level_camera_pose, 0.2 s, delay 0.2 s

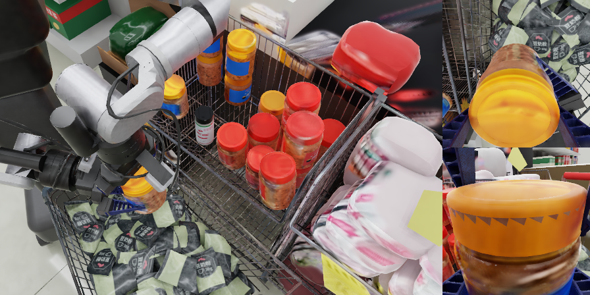R -163 770 375, 99 3 -17, -17 5 -98, 86. L -172 705 374, 3 100 8, -61 8 -79, 89. Camera 1001, 1 84 53, 100 -1 0
R459693344599503483483505402086 L457676343503600508439508421089

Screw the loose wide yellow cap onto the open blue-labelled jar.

R459693344599504483483505402045 L457677344504600508438509422083
